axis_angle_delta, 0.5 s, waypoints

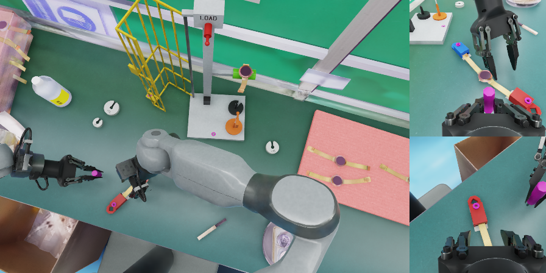R 279 115 71, -36 35 -87, 68 73 2, 53. L 295 206 93, 17 -69 -70, -97 -24 0, 17. Camera 295 -137 997, 23 7 -97, 28 -96 0

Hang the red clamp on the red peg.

right position: -2.7 1.6 -0.4; rotation: -0.27 -0.24 0.93 14.2; gripper: 5.4
left position: 9.6 0.9 0.0; rotation: 0.00 -0.07 1.00 5.6; gripper: 0.0
